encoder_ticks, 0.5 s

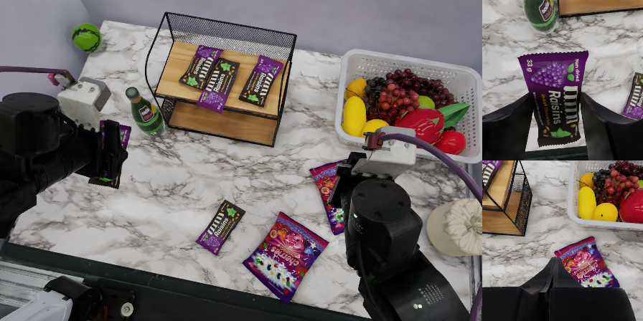R joints 35 66 62 -21 29 11, 334 -173 274, 92 4 -39, 5 -100 2, 0. L joints -12 67 71 -50 -3 -3, 299 258 242, 69 -8 -72, -11 -99 -1, 52. Camera 134 -29 779, 32 7 -94, 18 -98 -1
2446,2797,2751,1807,2374,2171,0,1910,2806,2857,1483,2012,2012,52

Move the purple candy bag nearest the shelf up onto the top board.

1978,2664,2765,1675,1871,1964,0,1910,2806,2857,1483,2012,2012,20
